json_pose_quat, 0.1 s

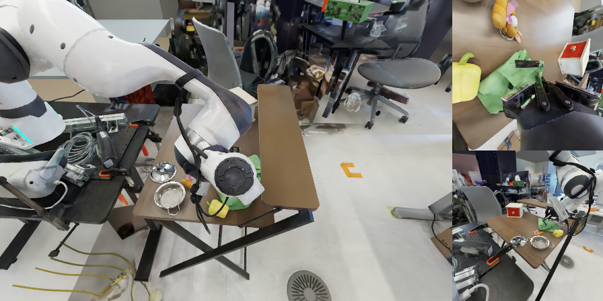R 710 -62 70, -5 67 -74, 3 75 66, 8. Camera 734 -503 613, -7 69 -72, 99 11 0
{"arm": {"position": [0.710, -0.062, 0.070], "rotation": [0.031, -0.006, -0.934, -0.356], "gripper": 0.008}}

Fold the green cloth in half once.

{"arm": {"position": [0.711, -0.062, 0.069], "rotation": [0.033, 0.011, -0.934, -0.356], "gripper": 0.000}}
